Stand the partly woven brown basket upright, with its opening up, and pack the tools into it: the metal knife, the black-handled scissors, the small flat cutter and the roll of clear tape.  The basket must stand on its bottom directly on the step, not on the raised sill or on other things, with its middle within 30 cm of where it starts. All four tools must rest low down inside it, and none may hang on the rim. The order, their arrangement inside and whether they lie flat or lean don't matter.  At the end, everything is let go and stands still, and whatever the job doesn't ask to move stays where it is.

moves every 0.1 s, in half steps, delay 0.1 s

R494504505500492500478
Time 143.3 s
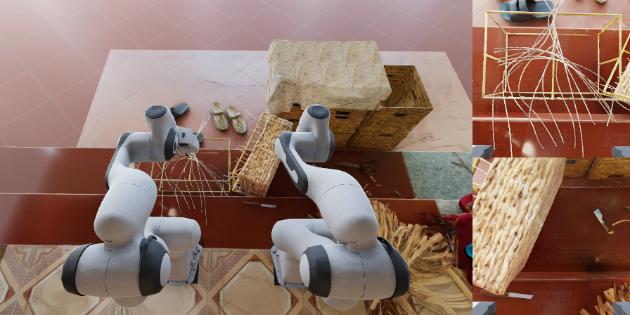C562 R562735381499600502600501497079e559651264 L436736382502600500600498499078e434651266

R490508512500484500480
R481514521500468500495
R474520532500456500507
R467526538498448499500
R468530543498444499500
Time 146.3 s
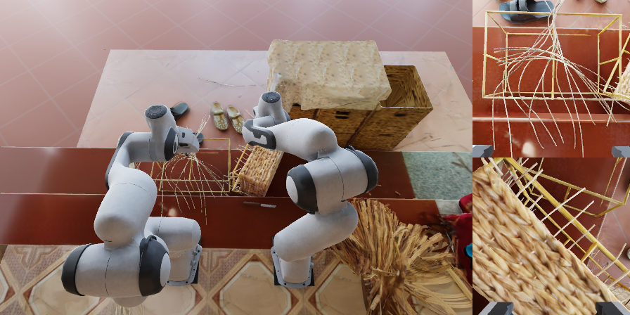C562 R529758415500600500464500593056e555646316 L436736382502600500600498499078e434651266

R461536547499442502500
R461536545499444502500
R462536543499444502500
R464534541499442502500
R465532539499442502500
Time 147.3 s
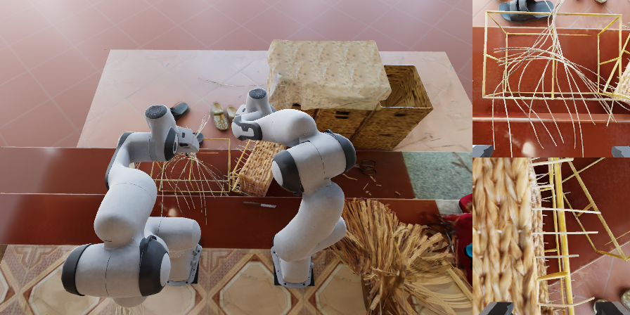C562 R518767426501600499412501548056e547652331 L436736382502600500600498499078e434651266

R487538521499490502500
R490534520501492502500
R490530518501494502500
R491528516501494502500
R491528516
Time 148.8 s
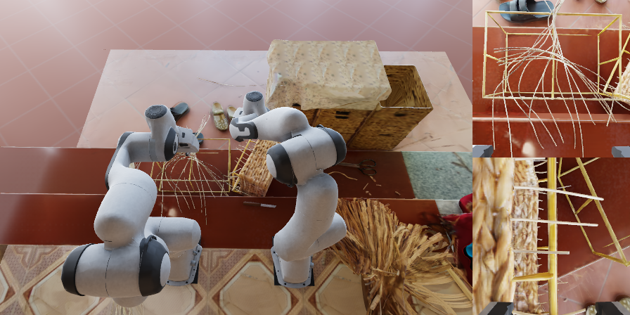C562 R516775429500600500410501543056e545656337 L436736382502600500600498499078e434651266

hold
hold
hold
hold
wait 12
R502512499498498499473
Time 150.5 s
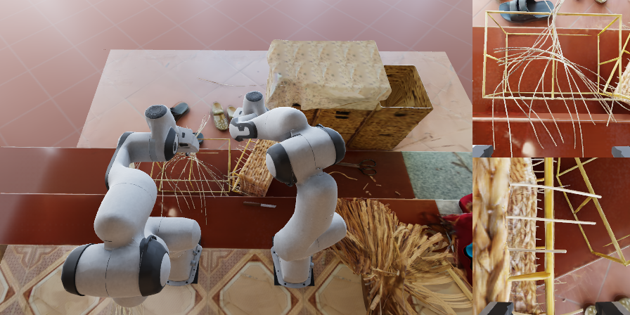C562 R515775430500600500410500543056e545657338 L436736382502600500600498499078e434651266

R504526501498498499473
R506538502498498499485
R505544504500498500507
R503544505
R500532506
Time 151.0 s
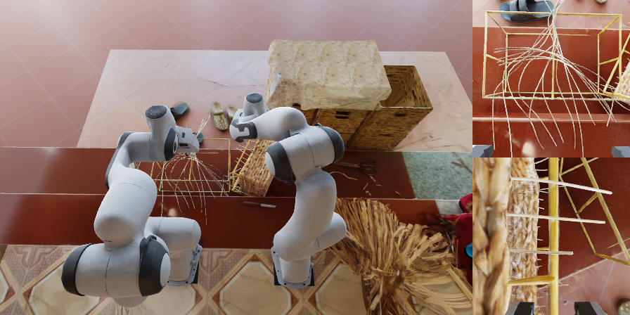C562 R516780430500600499409501542027e544658340 L436736382502600500600498499078e434651266

R500528506
R500524506
R500524506
R500526506
R500526506
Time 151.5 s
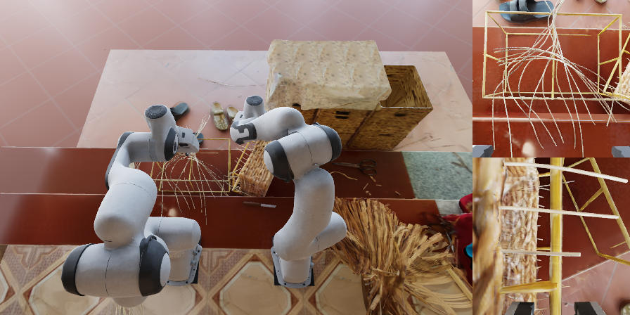C562 R516783430500600499409501542027e544659342 L436736382502600500600498499078e434651266

R500522506
R498516506
R498512508
R498508508
R498508508
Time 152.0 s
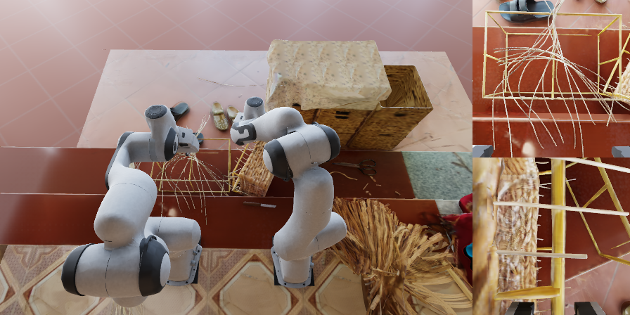C562 R517785430501600499409501542027e543660343 L436736382502600500600498499078e434651266

R498508508
R498508506
R498506506
R499504504
hold
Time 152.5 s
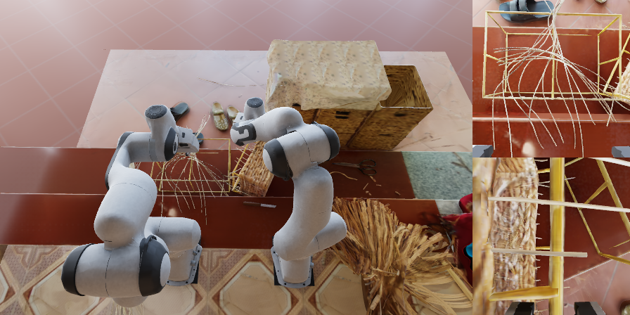C562 R517786431500600499409500542027e543661344 L436736382502600500600498499078e434651266

hold
hold
hold
hold
R501498498500500500473
R501498498500500500473
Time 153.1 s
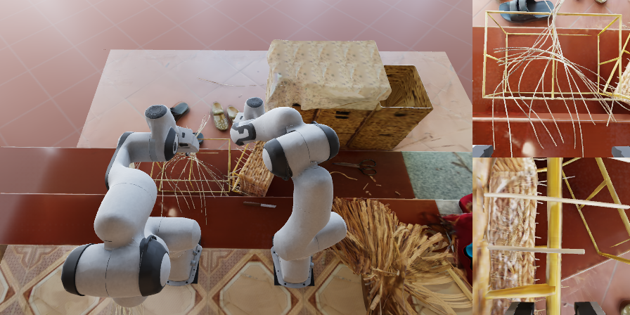C562 R516786431500600500409500542013e543661344 L436736382502600500600498499078e434651266

R501498498500500500487
R501500498498500499494
R501500498498500499494
R501500498498500499494
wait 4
R514494502500504500494
R529490509500510500494
R542486513500514500494
R552482514500518500494
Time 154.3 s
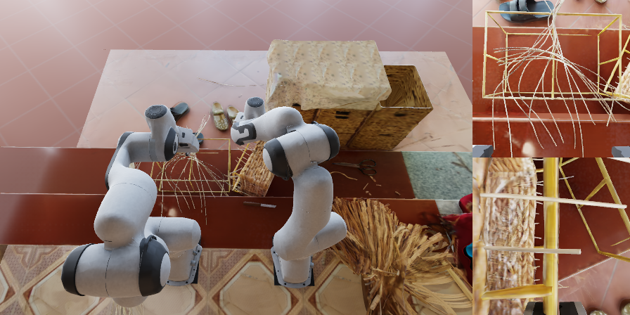C562 R518786432500600500410500544006e544661344 L436736382502600500600498499078e434651266

R555480511499522498494
R555480506499524498494
R552478499499528498494
R551478497501530498494
R550476492501530498493
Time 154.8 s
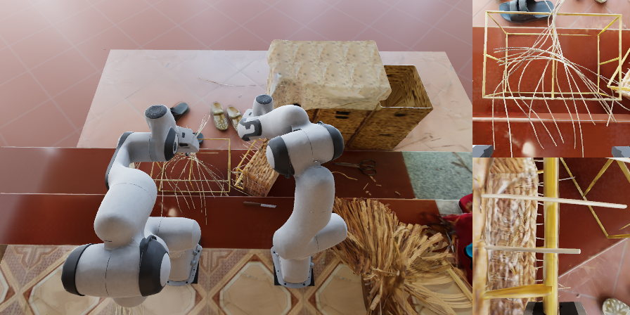C562 R527785434500600499415500553006e546661345 L436736382502600500600498499078e434651266

R551474490501530498493
R550474488501534498493
R550474486500538500493
R548476485500544500493
R550478486502546501493
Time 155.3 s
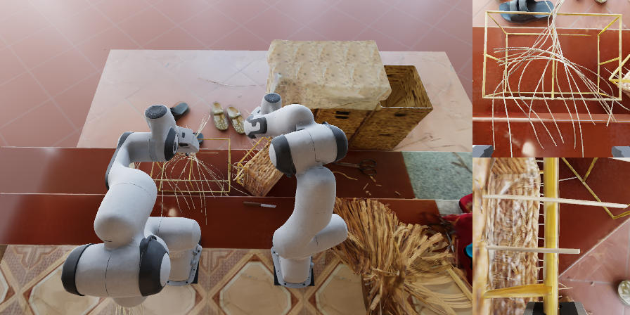C562 R537784435499600499427501568007e549660345 L436736382502600500600498499078e434651266

R547480483502552499493
R544480480502556499493
R537480476502558499493
R532478472502560499493
R526478470502560499493
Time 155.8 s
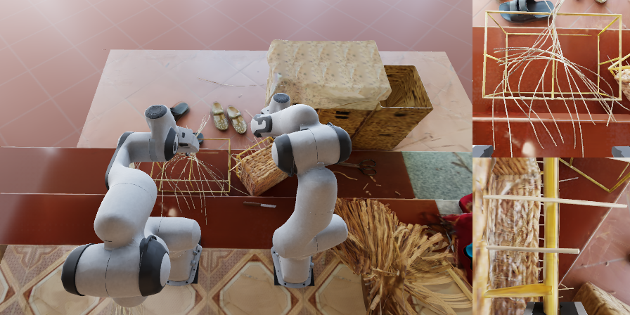C562 R546784434500600498451502587007e550659344 L436736382502600500600498499078e434651266

R519476470504558499493
R511478476504544499493
R506476479504542499493
R506476481504544499493
R505476483504540499493
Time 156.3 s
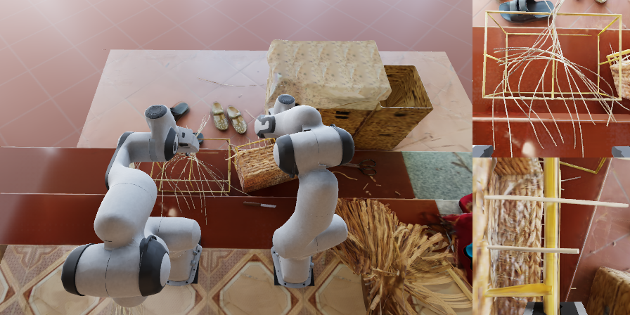C562 R549784431499600497476503597007e551658342 L436736382502600500600498499078e434651266

R506474481504544499493
R508474481504548499493
R505474483504540499493
R503476484504528499493
R498478487504518499493
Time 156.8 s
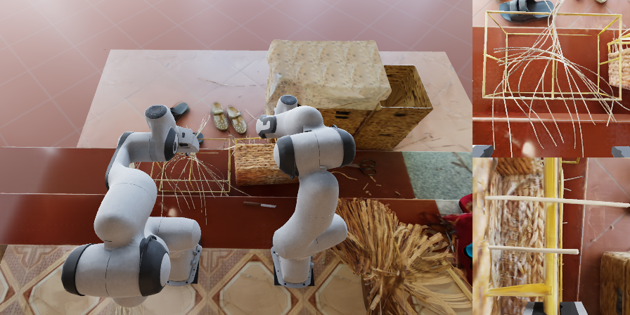C562 R552783430499600497497503600007e551657341 L436736382502600500600498499078e434651266

R495480488504512499493
R495480490504510499493
R495480490504510499493
R496482493504506499493
R497486495
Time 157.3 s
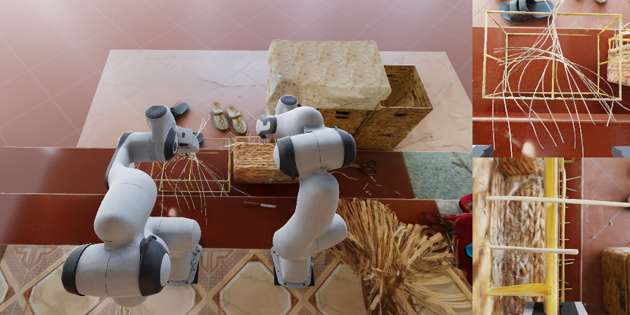C562 R551782429499600498501502600007e551656339 L436736382502600500600498499078e434651266

R501492498
hold
hold
R503502503
R503502503
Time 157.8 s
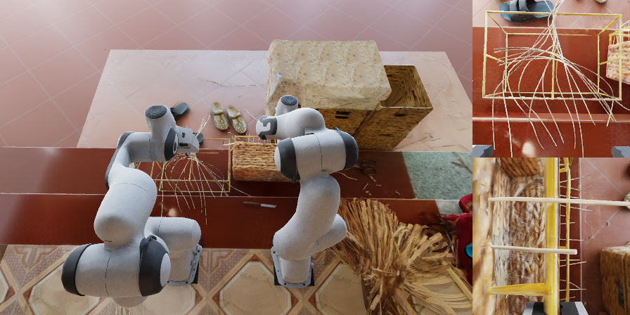C562 R551780428499600500503500600007e551655337 L436736382502600500600498499078e434651266

R503502503
R503502503
R503502503
R503502503
R501504502
R501504502
R501504502
R501504502
R501504502
R501504502
R501504502
R501504502
R501504502
R499488502
R499474502
R498460499
R497446497
R494434494
R492426491497506503493
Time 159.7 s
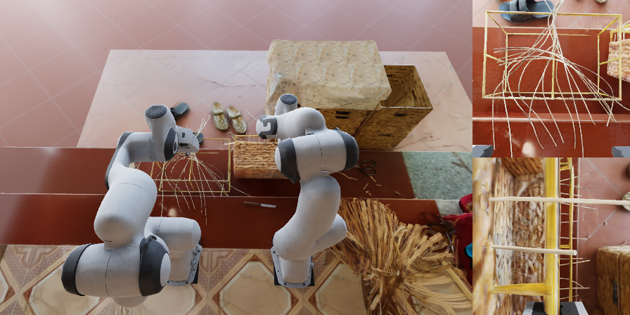C562 R551778430501600501500499600007e552654336 L436736382502600500600498499078e434651266

R486436483497506503492
R480452477497506503492
R481476473498506501492
R480498471498506501491
R482506455498506501491
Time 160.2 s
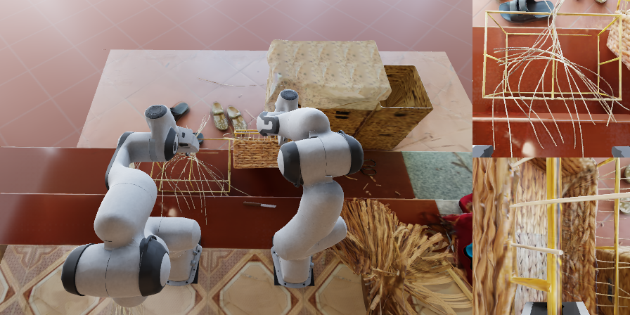C562 R550772429501600500500500600009e553652332 L436736382502600500600498499078e434651266

R483506445499506502491
R485506420499506502491
R483508399499506502491
R483506405499506504491
R483508399499506504491
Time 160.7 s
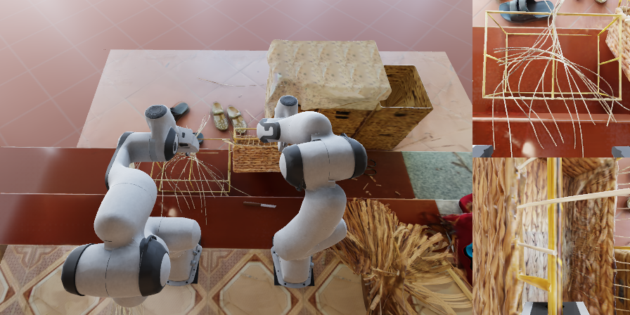C562 R550774421501600499500501600009e554650329 L436736382502600500600498499078e434651266

R482510394501506502491
R483506411501506502491
R482508407503506503491
R482510402503506503491
R483504418503506503491
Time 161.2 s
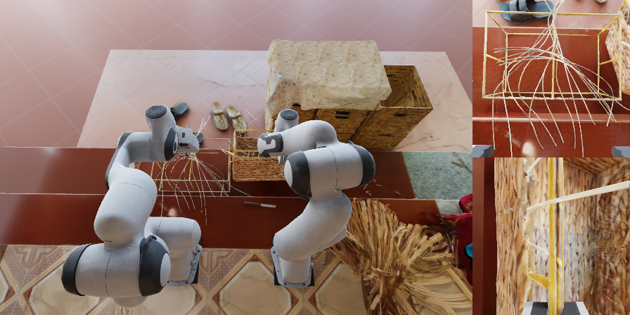C562 R550778407501600498500502600009e556648322 L436736382502600500600498499078e434651266

R483512413503504503491
R483516411503504503491
R485514424503504503491
R486528429503506503491
R486542437503506503492
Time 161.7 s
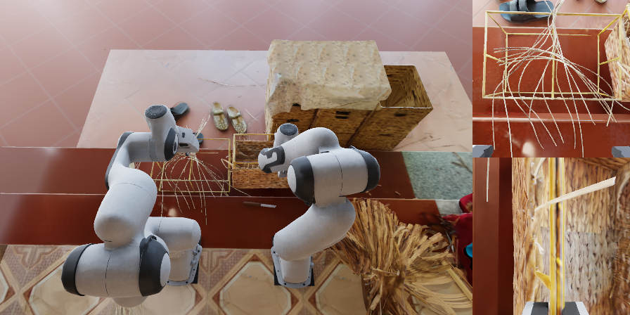C562 R549785392501600498500502600008e556647319 L436736382502600500600498499078e434651266

R485554445503506503492
R485562454501506502492
R487552469
R489548480
R493544488
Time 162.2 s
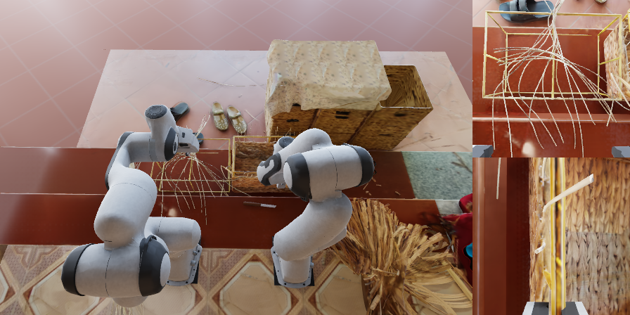C562 R548793385500600499501501600007e554648323 L436736382502600500600498499078e434651266

R495540488
R497530491
R499526491
R500522494
R501520496
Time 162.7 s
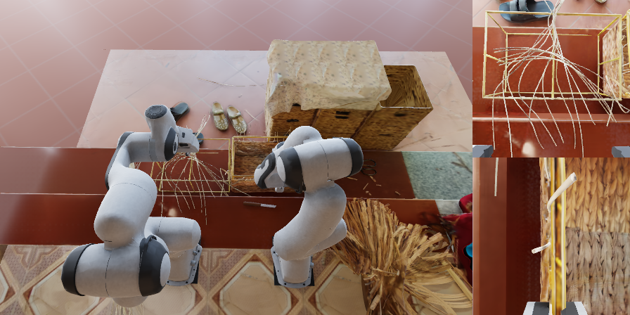C562 R547800383500600499501501600007e551651330 L436736382502600500600498499078e434651266

R501520496
R501520496
R501520496
R501514498
R500510500
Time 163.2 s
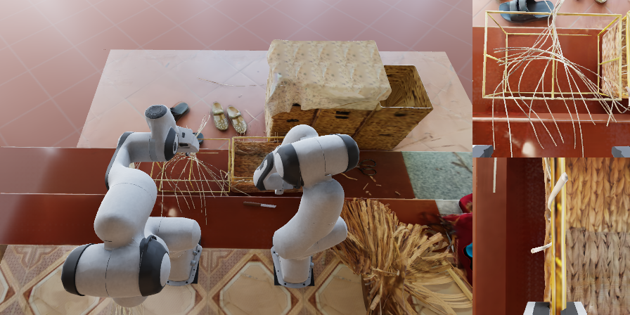C562 R547803381500600499501501600006e551653334 L436736382502600500600498499078e434651266

R501504502
hold
R501500504
R501500504
hold
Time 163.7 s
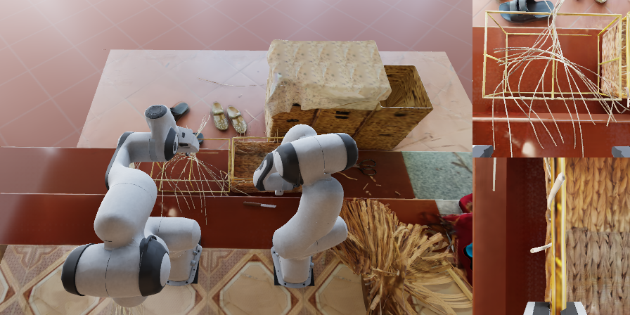C562 R547804381500600499501501600006e551654335 L436736382502600500600498499078e434651266

hold
hold
hold
hold
hold
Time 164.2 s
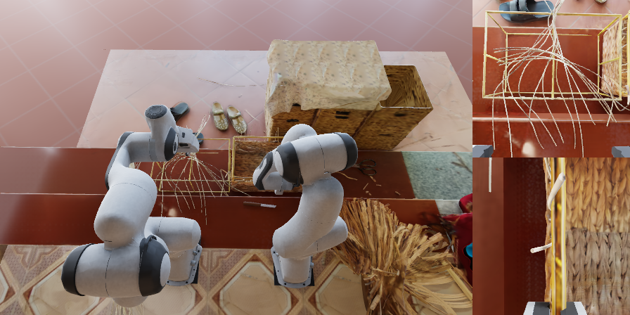C562 R547804382500600500503500600006e551654335 L436736382502600500600498499078e434651266

hold
R499498498500500500526
R499498498500500500526
R499498498500500500523
R499500496
R499500496
R499500496
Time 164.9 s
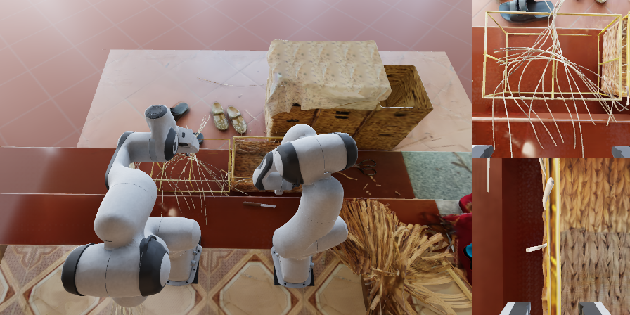C562 R547804382500600500503500600032e551653333 L436736382502600500600498499078e434651266

R499500496
R499470496
R499438496
R520404504498500501515
R539376510498502501515
R562398515499506502509
R579428516499508502500
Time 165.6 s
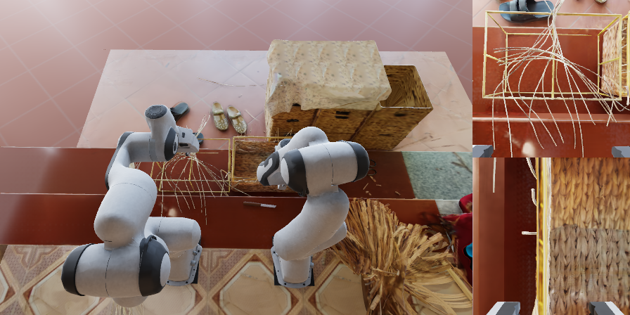C562 R551793386500600500502500600047e554649325 L436736382502600500600498499078e434651266

R585464516499508502500
R568488510
R570500517494502498500
R576504525494502498500
R586508534494502498500
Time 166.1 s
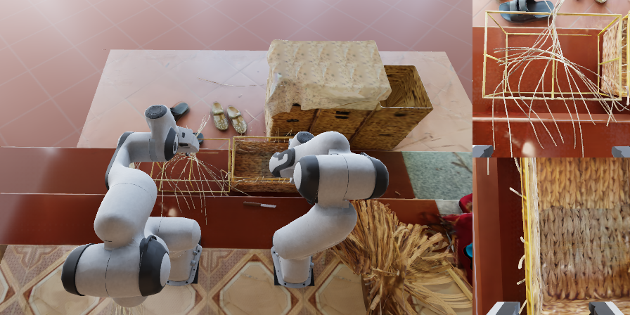C562 R566786389498600502507498600047e561646317 L436736382502600500600498499078e434651266

R574510531494502498500
R578514532494502498500
R579516535494502498500
R588516539494504498500
R576514533494502498500
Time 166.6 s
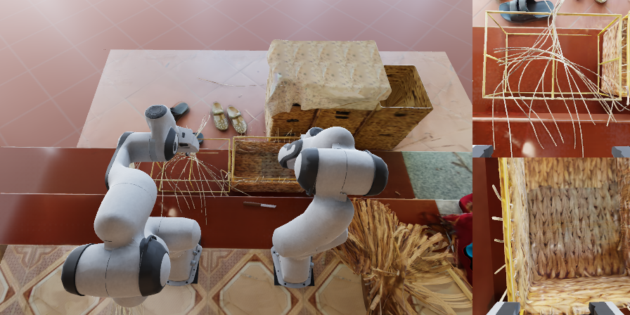C562 R580786395499600503510497599047e562648322 L436736382502600500600498499078e434651266

R577514534492502498500
R581514535494502500500
R588514539494504500500
R576514533494504500500
R577516534494502500500
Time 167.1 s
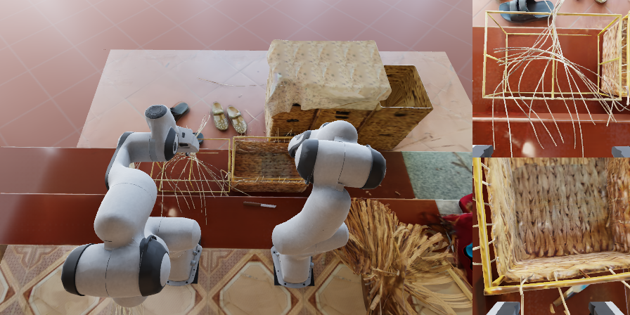C562 R593786400499600503513498599047e564650328 L436736382502600500600498499078e434651266

R579516537494502500500
R586516541494502500500
R571516534494502500500
R575516535494502500500
R578518538496504501500
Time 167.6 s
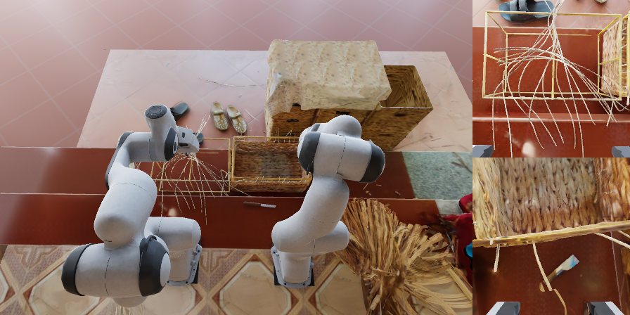C562 R608787406500600502516498599047e567654336 L436736382502600500600498499078e434651266

R585518543496504501500
R571516536495502503500
R572520537495502503500
R576524538495502503500
R586526541495504503500
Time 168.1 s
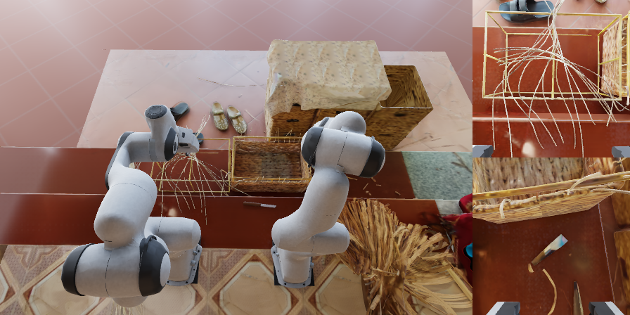C562 R620788411500600502519498598047e571658341 L436736382502600500600498499078e434651266

R571524534
R572534532
R572544530
R581552531495500503500
R568546525
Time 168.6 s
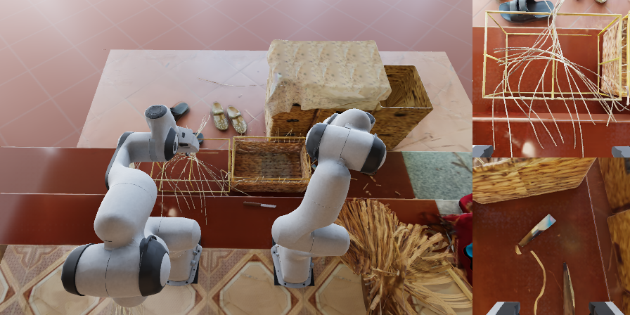C562 R634792416500600501521499598047e577664348 L436736382502600500600498499078e434651266

R567556520
R566564518
R568572517
R557562513
R559568512
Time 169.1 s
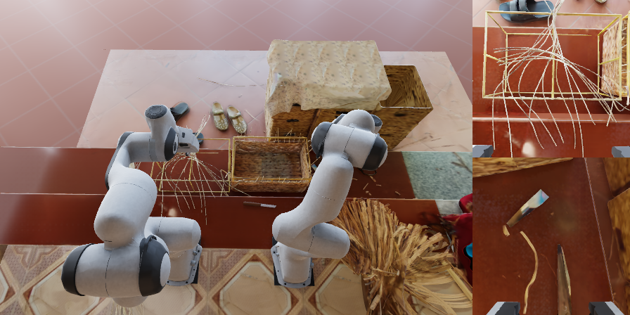C562 R647802418500600500522500598047e585674355 L436736382502600500600498499078e434651266

R559572512
R565578512
R555568511
R558570509
R561574512
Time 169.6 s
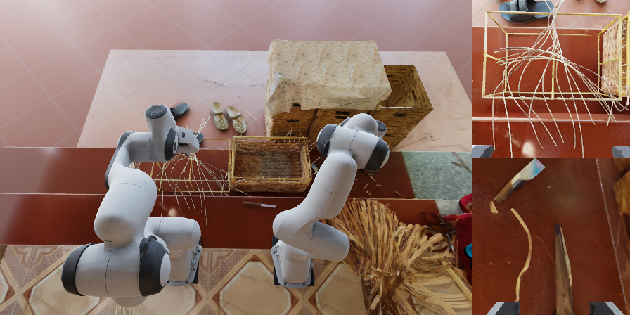C562 R656812417499600499522501598047e592683359 L436736382502600500600498499078e434651266

R563576513
R555568513
R545568512
R534562512
R528556513
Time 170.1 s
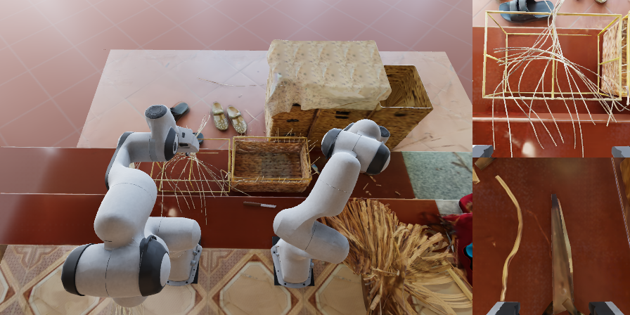C562 R665824417499600499522501598047e599694361 L436736382502600500600498499078e434651266

R523550513
R520542510
R518536510
R516530509
R516528509
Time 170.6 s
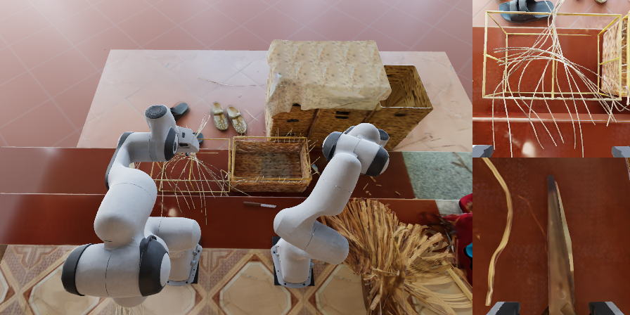C562 R667830418499600499522501598047e601701362 L436736382502600500600498499078e434651266

R515528507
R515528507
R513524506
R511518505
R508514507
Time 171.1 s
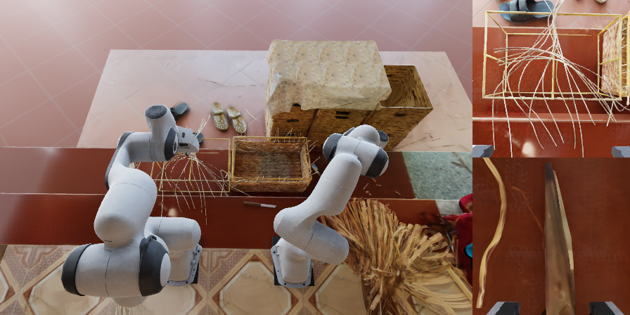C562 R669833418499600499522501598047e603704363 L436736382502600500600498499078e434651266

R506510506
R506508506
R506508506
R505508504
R504506501
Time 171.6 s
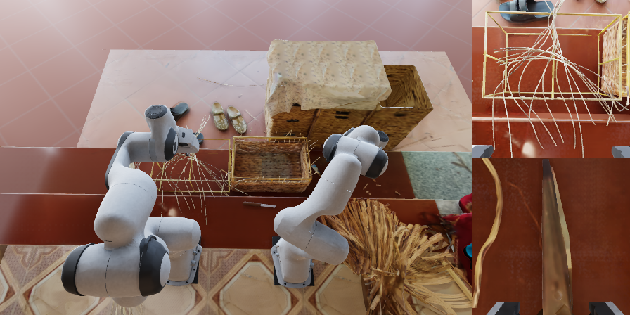C562 R669834418499600499521501598047e603705363 L436736382502600500600498499078e434651266

R502504501
hold
hold
hold
hold
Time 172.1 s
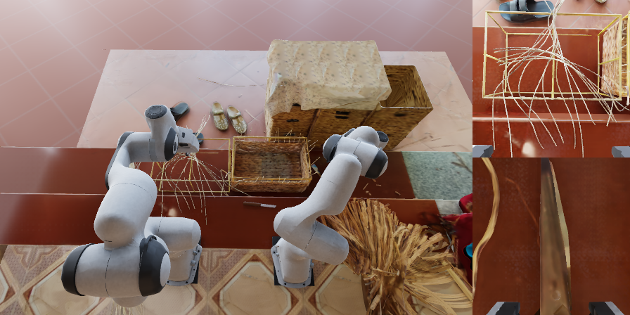C562 R670835419499600500521501598047e603707363 L436736382502600500600498499078e434651266

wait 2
R501514498
R502526499
R504534499
R506538500
R508534500
R508530502
R509526505
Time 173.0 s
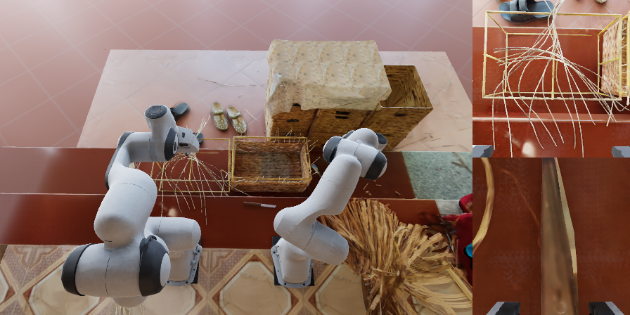C562 R670840418498600499521501598047e604710363 L436736382502600500600498499078e434651266

R509522505
R507522504
R507518504
R505512504
R505508504
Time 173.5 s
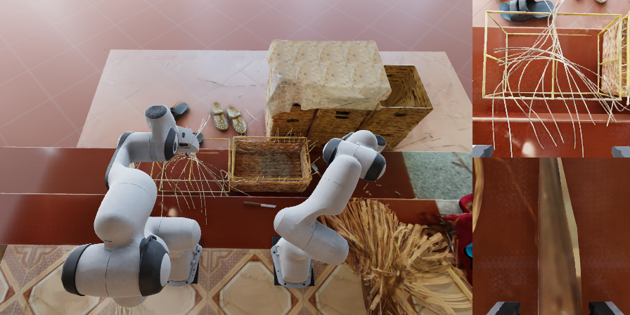C562 R670843418498600499521502598047e605713363 L436736382502600500600498499078e434651266

R505504504
R505502504
R505502504
R504504501
R502504501
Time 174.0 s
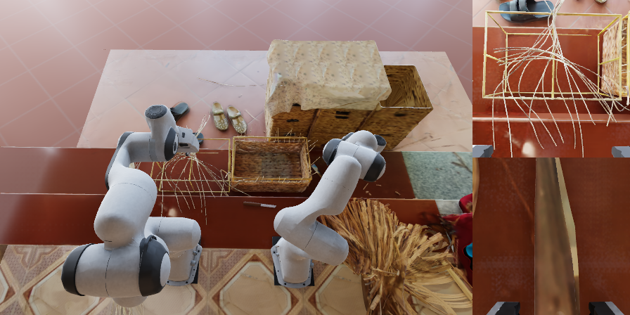C562 R671843418498600499521501598047e605714363 L436736382502600500600498499078e434651266

hold
hold
hold
hold
hold
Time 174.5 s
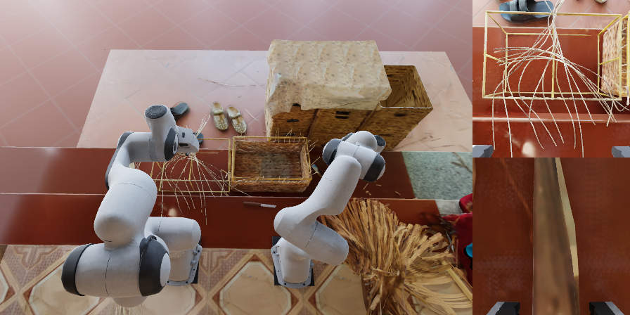C562 R671844419499600500521501598047e606714363 L436736382502600500600498499078e434651266

R501498498500500500460
R501500498500500500460
R501500498500502500468
R501500498500502500471
R501500498500502500471
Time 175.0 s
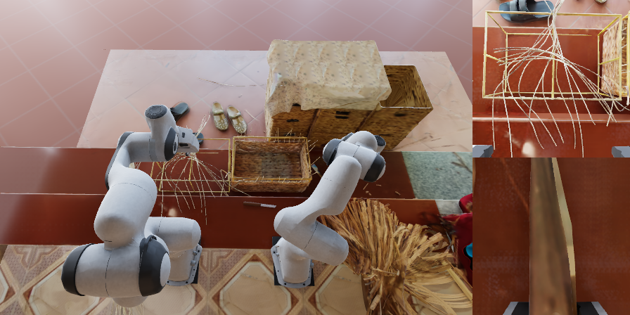C562 R671844419499600500520501598029e606714363 L436736382502600500600498499078e434651266

R501500498500502500471
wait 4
R496470499
R496442501
R479406500
R461372497
R433346492
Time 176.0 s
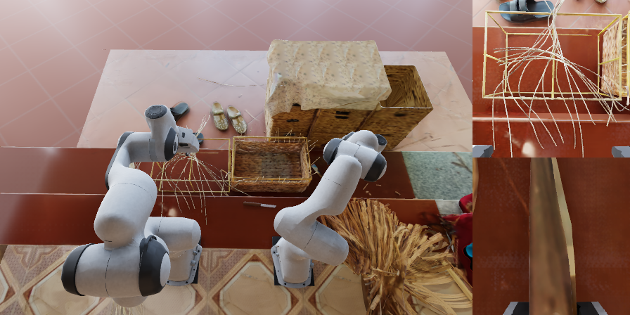C562 R671838419500600501522499598029e604709362 L436736382502600500600498499078e434651266

R436374489
R422368482
R415364476
R408352472
R427380473
